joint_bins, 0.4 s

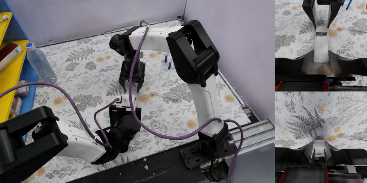R joints 26 119 90 -59 1 51, 329 -119 36, 4 -2 -100, -42 -91 0, 46. L joints -74 113 43 38 -46 -23, 225 -69 23, 85 -38 -36, -40 -91 0, 54. Camera -137 3 702, 55 -17 -82, -31 -95 0

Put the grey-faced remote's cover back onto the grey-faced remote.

128 130 126 134 127 129 118 128 128 128 128 128 128 120
